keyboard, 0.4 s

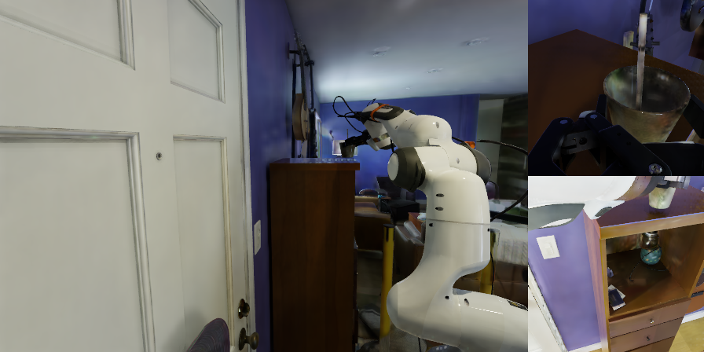R 418 25 1304, -43 29 86, 89 -1 45, 73. Camera 100, 0 13 99, 100 3 0

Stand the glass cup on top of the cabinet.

> a4 f11 w6 q1 x40
